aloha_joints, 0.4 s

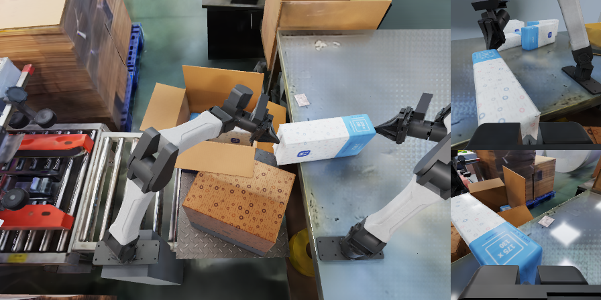R joints -41 116 93 -78 -67 -99, 359 -478 453, 54 75 -39, 79 -60 -6, 0. L joints -42 131 104 -6 62 31, 322 -133 451, -30 -92 -26, -95 32 -2, 0. Camera -122 46 1212, 48 -1 -88, -2 -100 0
[-0.738, 2.282, 1.816, -0.106, 1.079, 0.535, 0.00, -0.714, 2.028, 1.615, -1.365, -1.164, -1.734, 0.00]

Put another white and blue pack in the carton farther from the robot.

[-0.752, 2.310, 1.860, -0.083, 1.066, 0.523, 0.00, -0.692, 2.007, 1.581, -1.354, -1.167, -1.700, 0.00]
